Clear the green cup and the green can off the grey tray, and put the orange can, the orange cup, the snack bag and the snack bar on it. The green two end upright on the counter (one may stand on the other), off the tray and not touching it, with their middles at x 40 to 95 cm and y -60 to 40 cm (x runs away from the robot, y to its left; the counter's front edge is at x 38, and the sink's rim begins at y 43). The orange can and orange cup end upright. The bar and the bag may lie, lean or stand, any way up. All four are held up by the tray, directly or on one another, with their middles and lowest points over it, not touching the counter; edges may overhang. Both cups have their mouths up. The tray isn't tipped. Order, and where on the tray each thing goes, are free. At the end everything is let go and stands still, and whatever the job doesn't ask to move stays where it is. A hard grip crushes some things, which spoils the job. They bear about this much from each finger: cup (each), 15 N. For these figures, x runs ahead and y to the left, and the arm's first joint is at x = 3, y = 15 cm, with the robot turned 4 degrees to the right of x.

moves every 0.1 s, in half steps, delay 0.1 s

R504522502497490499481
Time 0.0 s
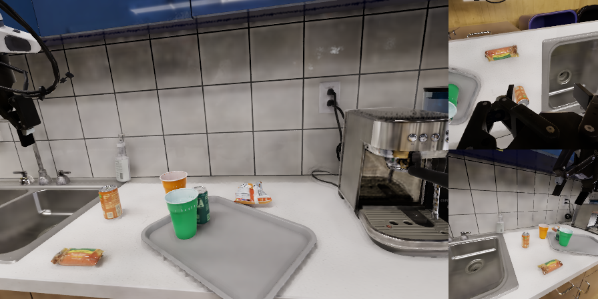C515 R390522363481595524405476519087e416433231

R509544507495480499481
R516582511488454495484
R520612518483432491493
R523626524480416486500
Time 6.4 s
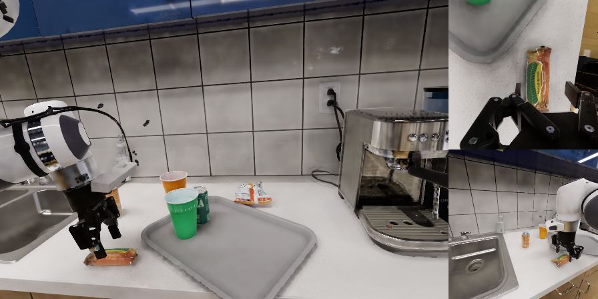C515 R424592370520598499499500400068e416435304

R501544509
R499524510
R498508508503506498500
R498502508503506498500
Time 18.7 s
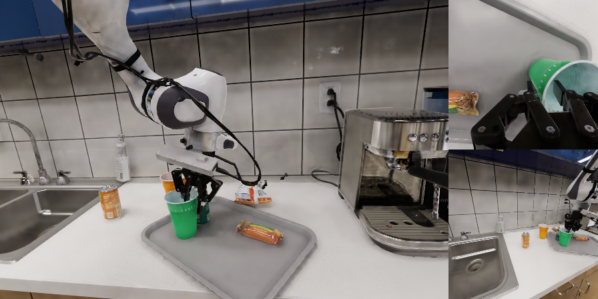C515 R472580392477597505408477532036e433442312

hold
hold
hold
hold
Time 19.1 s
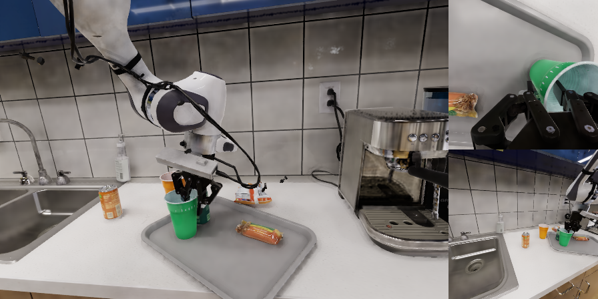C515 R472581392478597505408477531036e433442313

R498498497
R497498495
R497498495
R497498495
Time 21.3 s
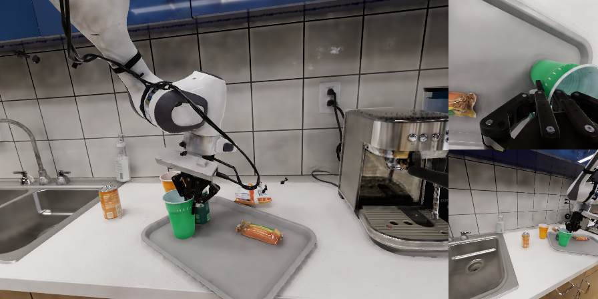C515 R471580391477597507408476530009e434441312

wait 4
R501500502501500506500
R499500503504500511500
R495498503506500518500
R489496504506498522500
R481488504504496523500
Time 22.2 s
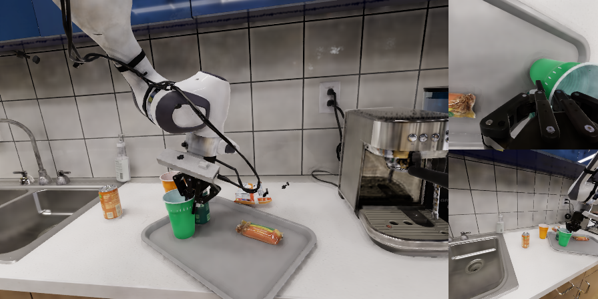C515 R471580392472595511410470531009e435442311

R476482507504496523500
R476468510502496515500
R476456510501496509500
R478442506497496499500
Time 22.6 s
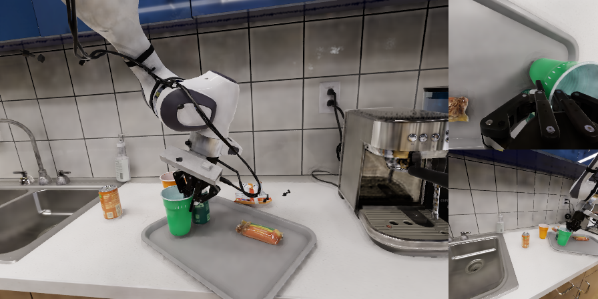C515 R469578393466593513412464530009e436441310

R479432500493496492500
R483438494491498489500
R483450487488498488500
R486470480489500493500
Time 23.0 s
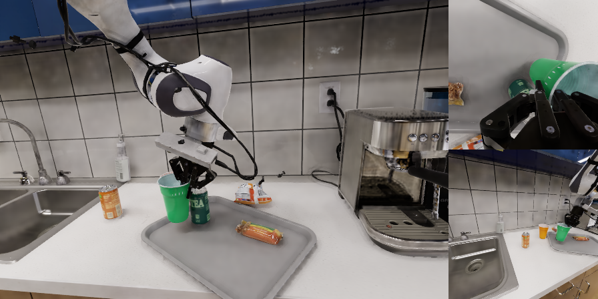C515 R468570396469594513410467528009e434438307

R493488476490500494500
R497498474489500497500
R499502475489500497500
R500500479492498498500
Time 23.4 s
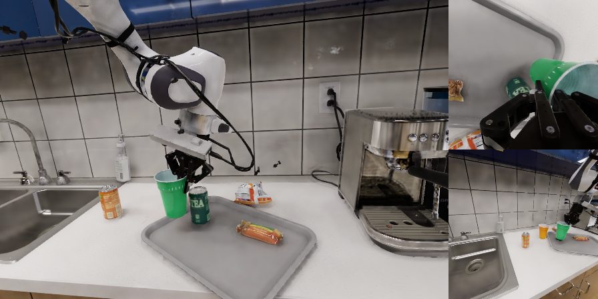C515 R467567395471595512410469529009e432437305

R498500480492498498500
R495498484493498500500
R496496489
R497496495
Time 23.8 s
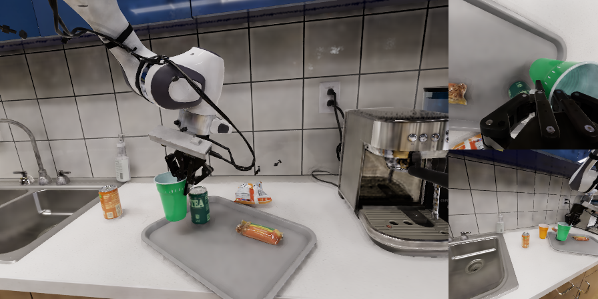C515 R467567393472596509409471529009e432437305

hold
hold
hold
hold
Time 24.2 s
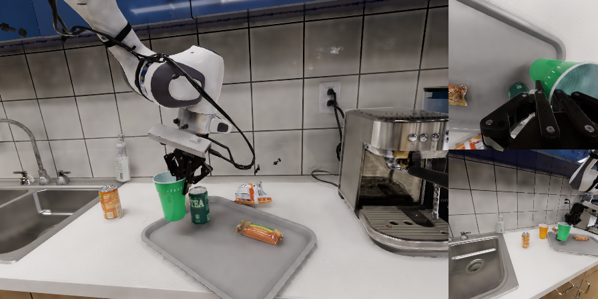C515 R466567393472596508409471529009e431436304

hold
R481502499
R461502497
R423502494
R389500493
R355498490
R333498489505502497500
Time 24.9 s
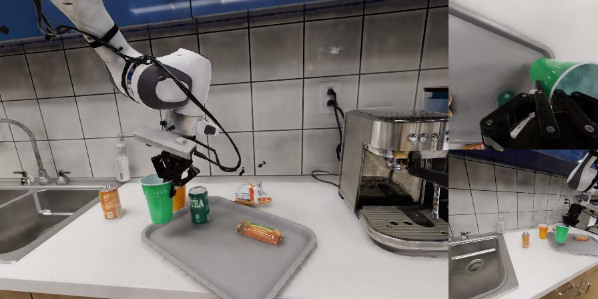C515 R455567392470595506409470529009e429435303

R322498486507504496500
R319498483507504496500
R320502485508506498500
R322504486509506499500
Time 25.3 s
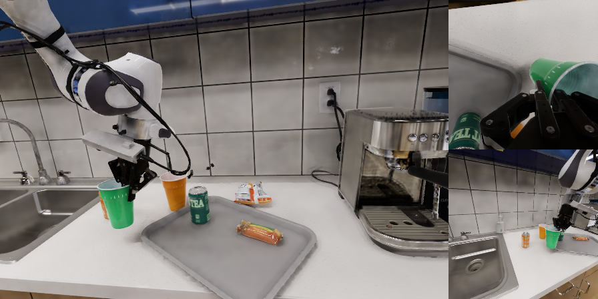C515 R424568389472596504408472528009e421431297

R335516488509508499500
R348526489507508500500
R383544494507506500500
R414560499507506500500
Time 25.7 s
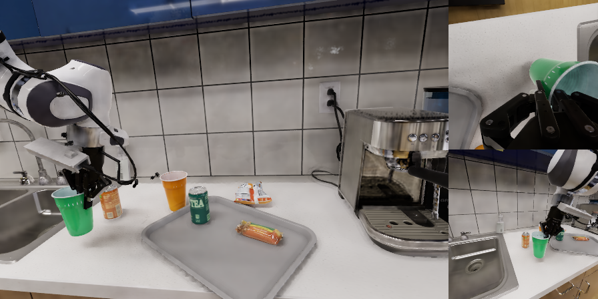C515 R398571385472596506408471528009e415431295

R457566509506506499500
R485568514504506500500
R499552519504506500500
R503534521504504500500
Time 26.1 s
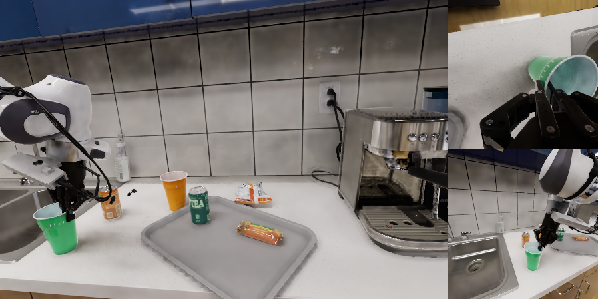C515 R393578383472596506409472529009e413432298

R502520524505502501500
R499512526505502501500
R499510526507500500500
R500510523507500500500
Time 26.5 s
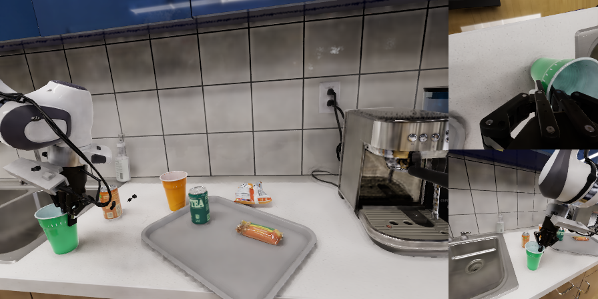C515 R393579384473596506409472530009e412433300

R499510519
R501510513
R501506509
R502502503
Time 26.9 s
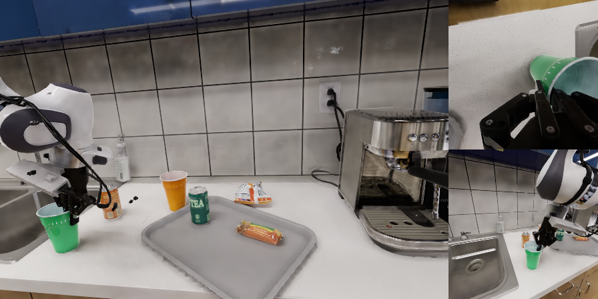C515 R393581386472596509409471529009e412434302

hold
hold
R499496498
R499496498
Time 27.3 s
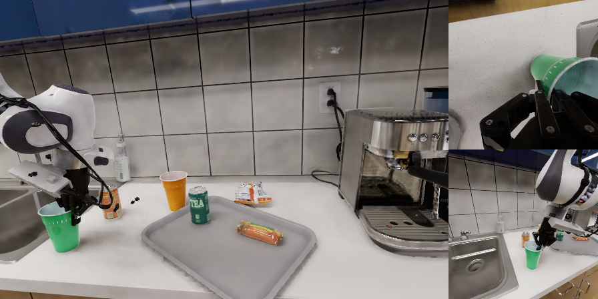C515 R393581387472596509409471529009e412434303

R499496498
R501496497
R501496497
R501496497
R501496497
R501496497
R501496497
R501496497
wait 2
R500500496
R501500495
R501502495
hold
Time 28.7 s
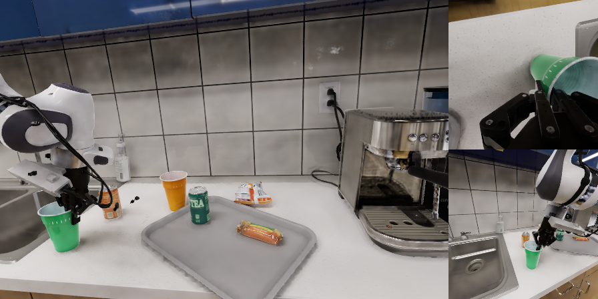C515 R393580387472596509409471529009e412434302

hold
hold
hold
hold
R500498500500500500540
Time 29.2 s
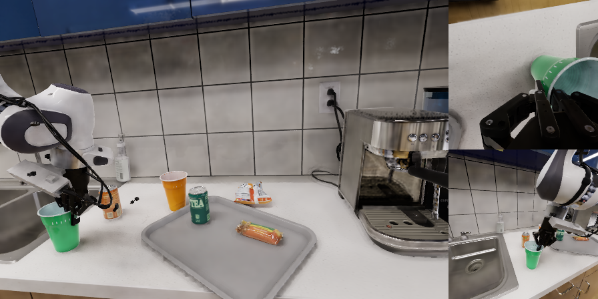C515 R393581386472596509409471529009e412434302

R500498500500500500540
R500498500500500500540
R500498500498500501540
R506480499498500501540
